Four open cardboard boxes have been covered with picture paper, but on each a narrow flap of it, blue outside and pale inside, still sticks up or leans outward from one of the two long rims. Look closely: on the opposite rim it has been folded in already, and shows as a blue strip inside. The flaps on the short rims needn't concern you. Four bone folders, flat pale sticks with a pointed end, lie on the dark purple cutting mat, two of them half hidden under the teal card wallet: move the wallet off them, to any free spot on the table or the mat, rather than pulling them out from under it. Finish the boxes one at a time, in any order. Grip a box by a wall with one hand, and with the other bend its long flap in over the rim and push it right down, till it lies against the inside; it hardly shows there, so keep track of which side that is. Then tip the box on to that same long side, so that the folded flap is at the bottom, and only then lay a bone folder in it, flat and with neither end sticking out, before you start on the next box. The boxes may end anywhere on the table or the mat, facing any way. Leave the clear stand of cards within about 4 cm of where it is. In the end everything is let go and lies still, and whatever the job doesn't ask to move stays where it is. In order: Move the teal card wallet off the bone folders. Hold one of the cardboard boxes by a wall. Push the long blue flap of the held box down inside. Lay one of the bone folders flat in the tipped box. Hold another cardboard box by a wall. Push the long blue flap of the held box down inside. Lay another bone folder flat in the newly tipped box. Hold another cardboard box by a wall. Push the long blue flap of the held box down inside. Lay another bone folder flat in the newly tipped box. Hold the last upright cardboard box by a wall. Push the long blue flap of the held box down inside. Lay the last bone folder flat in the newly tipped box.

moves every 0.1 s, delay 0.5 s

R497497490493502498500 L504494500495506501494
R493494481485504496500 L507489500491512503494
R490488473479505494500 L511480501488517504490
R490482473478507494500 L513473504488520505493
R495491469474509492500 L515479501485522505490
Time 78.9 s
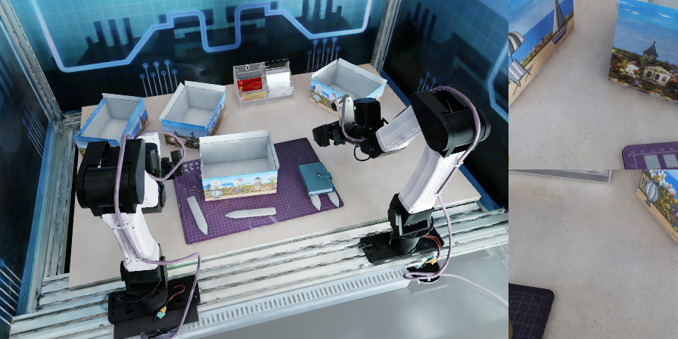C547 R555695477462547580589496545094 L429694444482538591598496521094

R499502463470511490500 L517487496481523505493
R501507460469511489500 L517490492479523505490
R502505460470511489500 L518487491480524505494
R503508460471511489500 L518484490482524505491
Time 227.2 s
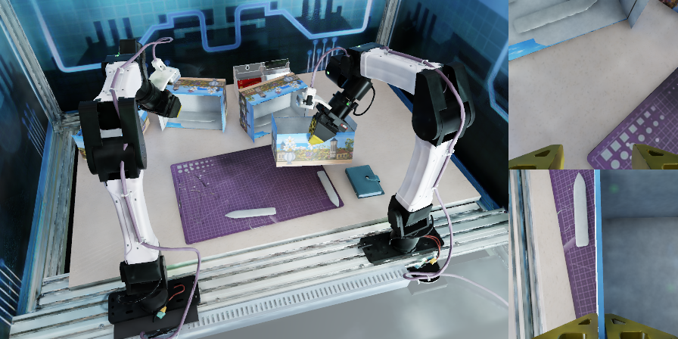C547 R534672435440573467494537593002 L439671464527583549591495458037

R510498519488516501500 L462484506511493499500
R511500521487516502500 L461486507510493499506
R512501522486516502500 L459487509511493499506
R513502523486517503500 L459488510510493499500
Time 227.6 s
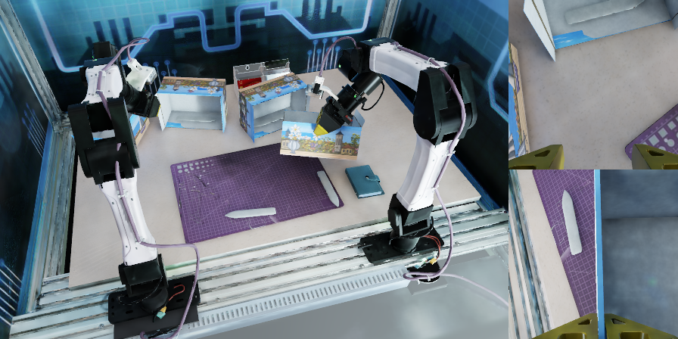C547 R538669440434570472509544589002 L424670464521581555595497467037

R513502523487517503500 L457488513511493499500
R513501524487516504500 L456486514511493499500
R513501526488516504500 L457485514511493499500
R513502527488516505500 L456485514511493499500
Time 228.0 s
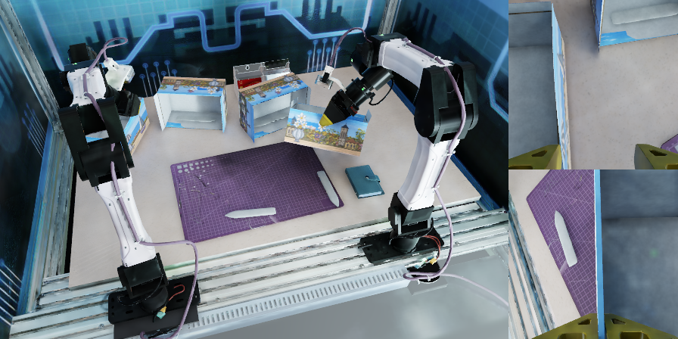C547 R542666445429567478522551583002 L410669464514578561597500477041

R514503526488517505500 L456485513511492499500
R514503527489517506500 L456486513511492499500
R517502534489519507500 L471486511510495499500
R520502541490521508500 L485486510509498498500
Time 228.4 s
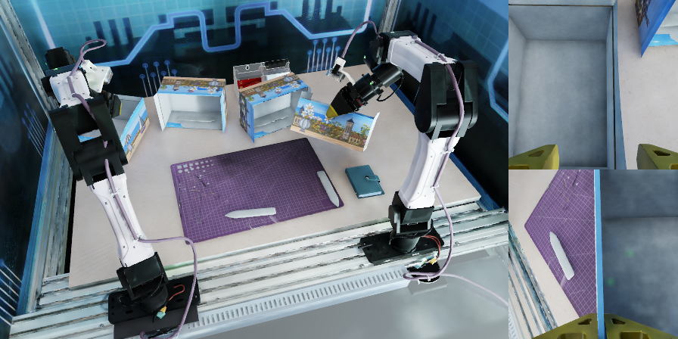C547 R546665452424563485534559574002 L396670465508576565599501487042

R522502546491523509500 L497486510508500498500
R523502548492524510500 L499485510508500498500
R523502548493524511500 L499486510507500499500
R524503550493525512500 L499486509507500499500
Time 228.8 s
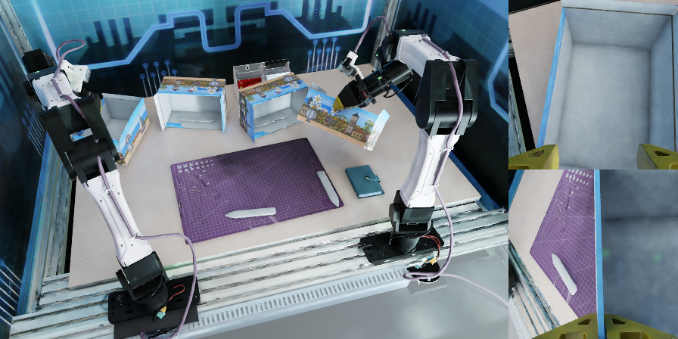C547 R551663457419558492542567561002 L382669466501573568600502496042

R525504551494525512500 L499488508506500499500
R525506550494525513500 L499491505504500499500
R524510548494525513500 L499495503
R523510548495525513500 L499498501
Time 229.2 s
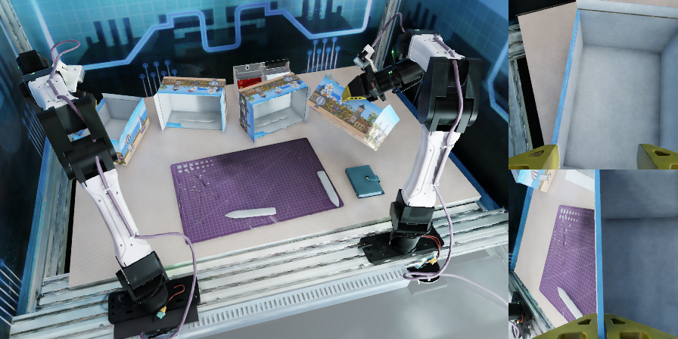C547 R558662467415552506549575543002 L380669466500572569600502498042

R523505548498525513500
R524499549501526512500 L499503498
R524495548504526512500 L499502498
R525491548507527511500 L499503499
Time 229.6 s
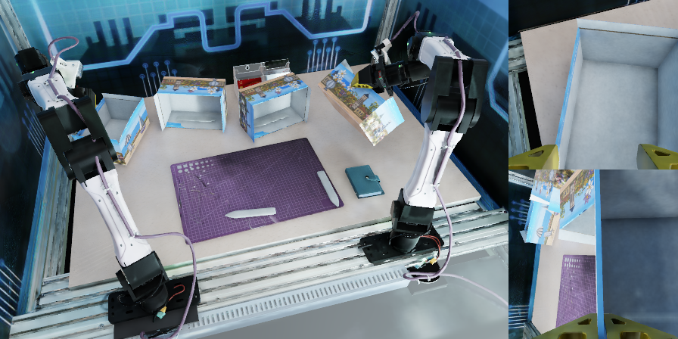C547 R566660479414544525550583525002 L380666468501568573600501498042

R524490548509528509500 L499502499
R524491547510530507500 L500502499
R521489539510524504500 L500502499
R519489537511523504500
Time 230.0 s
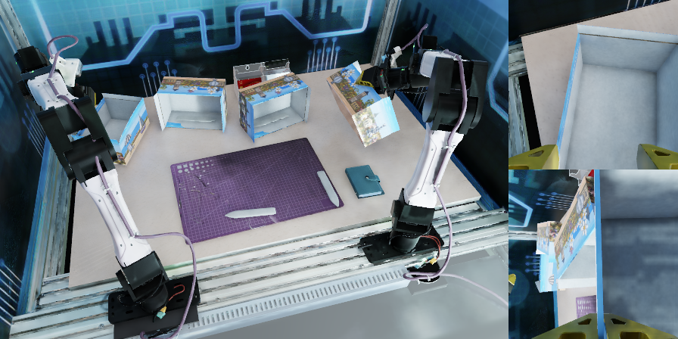C547 R571665490417537542543590504002 L380665469501568574600501498042

R518490535511523503500
R517496532510522503500
R513499527508519502500
R511500526508517501500
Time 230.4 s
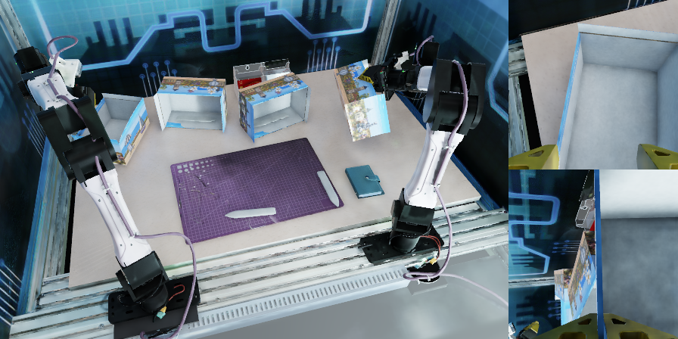C547 R575667499424529558532595494002 L380666469501568573600501498042

R511502525508516501500
R510506524507516501500
R511508523507517502500
R511507523507517502500
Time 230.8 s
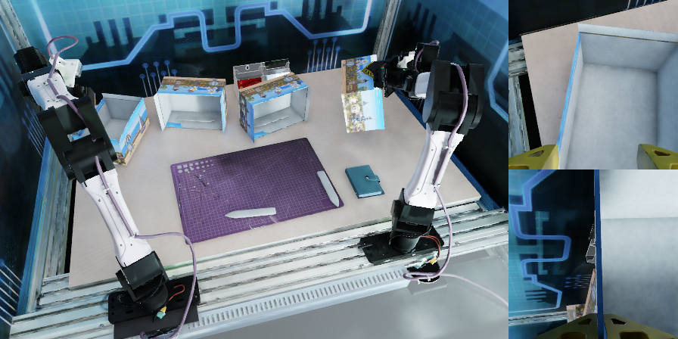C547 R578665505433524571526596492002 L380666469501568573600501498042

R511505522508516501500
R511501519508514500500
R510500515508511499500
R509499513508510499500
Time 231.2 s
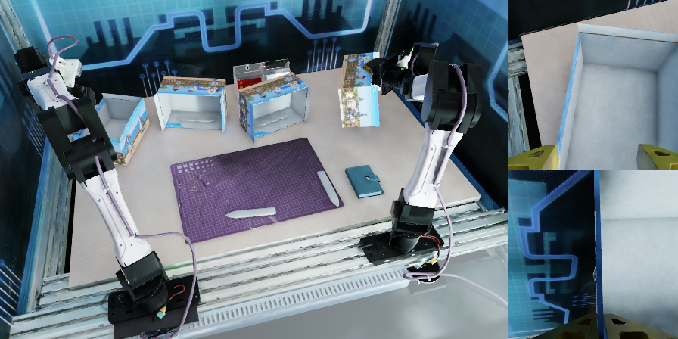C547 R579665508439521577522597491002 L380666469501568573600501498042

R508501512507509498500
R508502511507508498500
R508502511507508498500
R507500510507507498500
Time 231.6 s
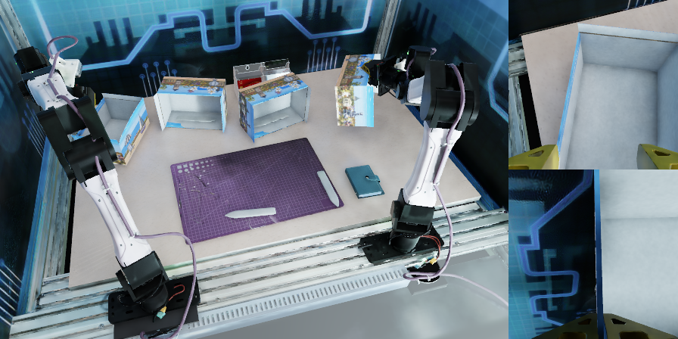C547 R579666511444520581519598489002 L380666469501568573600501498042

R507494508507506498500
R505486507508504498500
R504484505508502498500
R502486504507501499500
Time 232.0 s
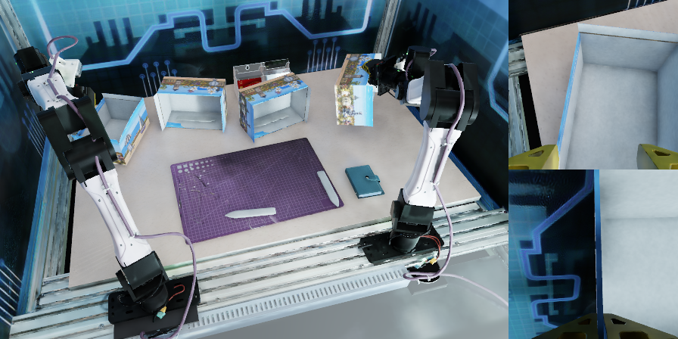C547 R580667512446519582519598489002 L380666469501568573600501498042

R500490502505500499500
R500493501503499500500
R499497500
hold
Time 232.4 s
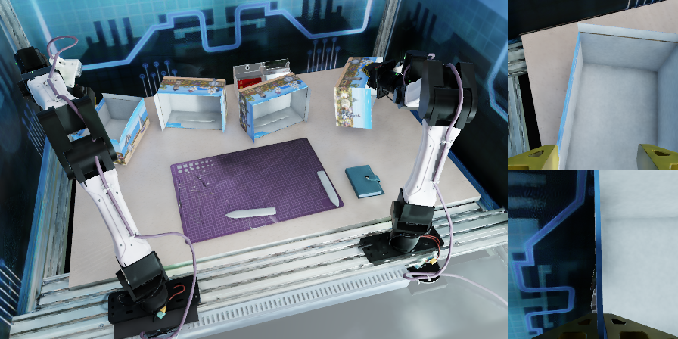C547 R581669513451519585519598489002 L380666469501568573600501498042

hold
hold
hold
R499503507501507503500
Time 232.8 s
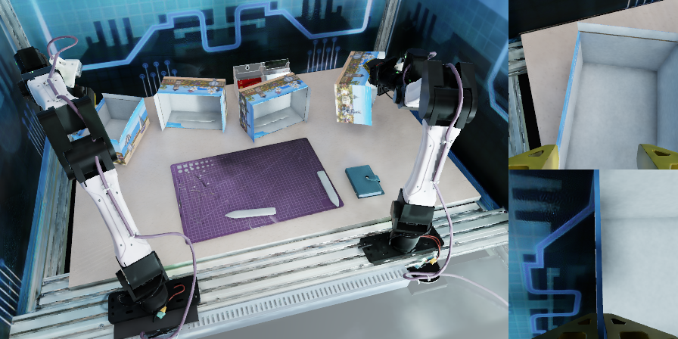C547 R582667514452515586520598494002 L380666469501568573600501498042

R499506514503515505500
R497510520504521507500
R498514521504526508500
R502512521505529509500
R507507521507531509500
R510505519508530508500
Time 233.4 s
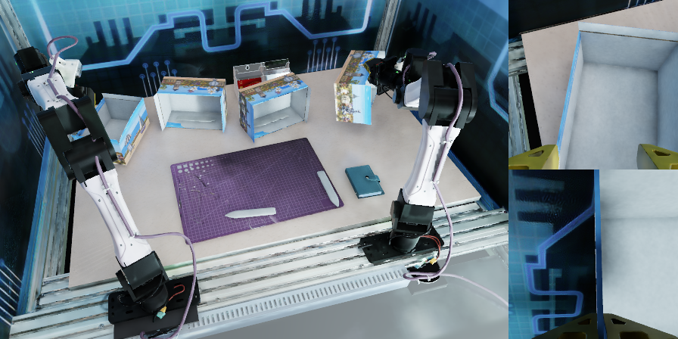C547 R581666515453513587518598495002 L380666469501568573600501498042

R512504517508528508500
R513501515508525506500
R514492512508519505500
R514489509507513503500
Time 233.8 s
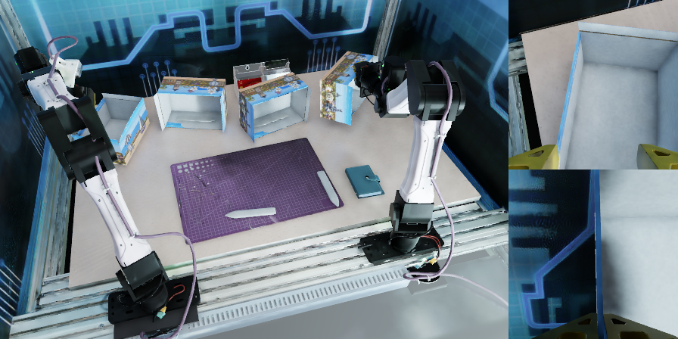C547 R576672521469510595511599493002 L380666469501568573600501498042

R513491506506509502500
R510495505505506501500
R508499505504505501500
R506500505504504501500
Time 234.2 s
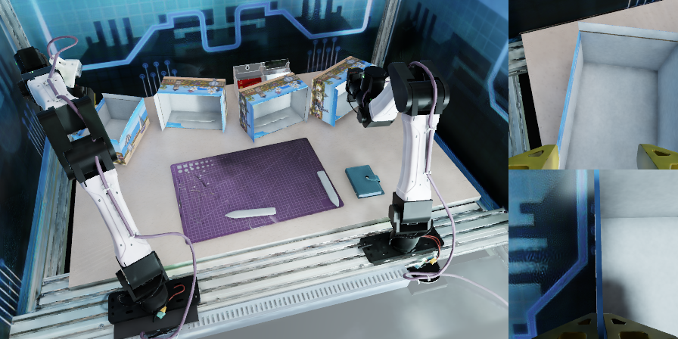C547 R574678525490506599504600494002 L380666469501568573600501498042

R506500504504504501500
R505499504503503501500
R505499504502503500500
R504498503501503500500
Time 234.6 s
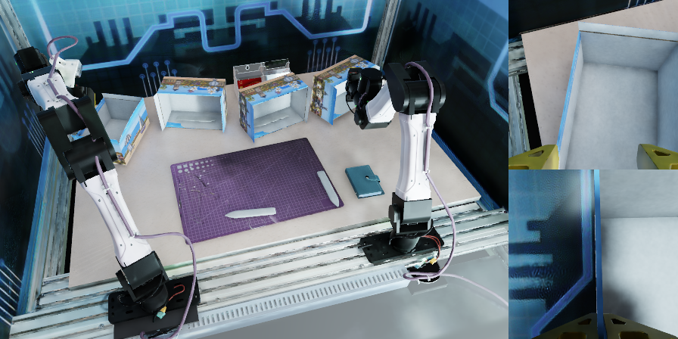C547 R576679526496503600502600497002 L380666469501568573600501498042

R504498503
R505498503
R504498503
R504498503
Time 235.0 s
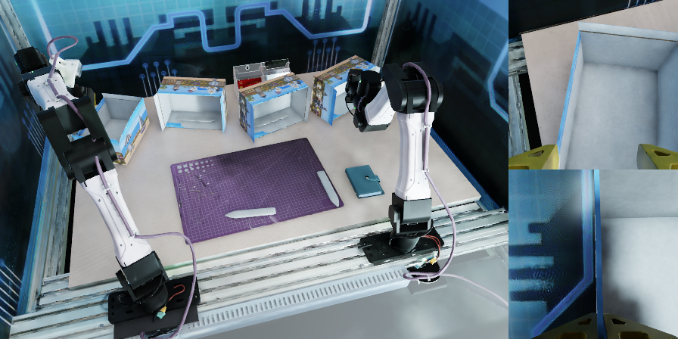C547 R577679526497501600502600499002 L380666469501568573600501498042

R503498503
R501498502
R501498501
hold
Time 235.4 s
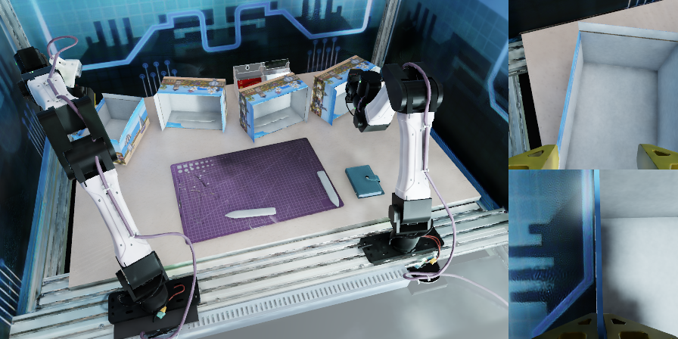C547 R577680526498501600502600499002 L380666469501568573600501498042

hold
hold
R499500500500499500540
R499499500500499500540
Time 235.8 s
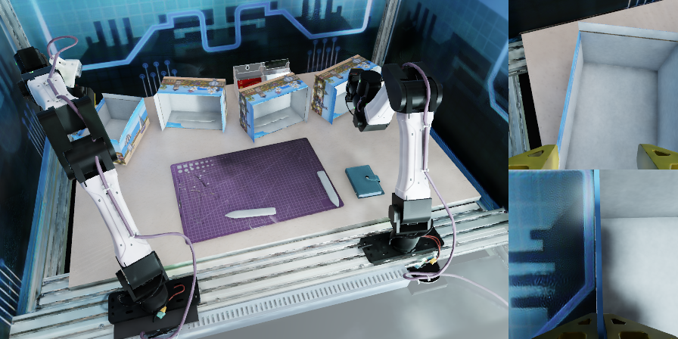C547 R578679527500500600502600500002 L380666469501568573600501498042

R499501500500499500540
R500505499498499500539
R500506499498499500530
R500506499498499500511
R500507499
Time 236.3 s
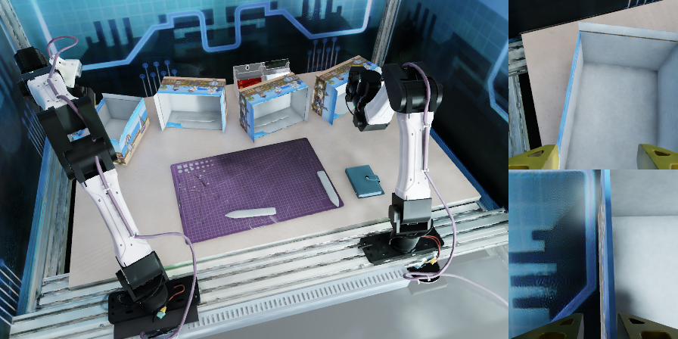C547 R578678527500499600501600501029 L380666469501568573600501498042

R500506499
R499506499
R507505488
R516504477
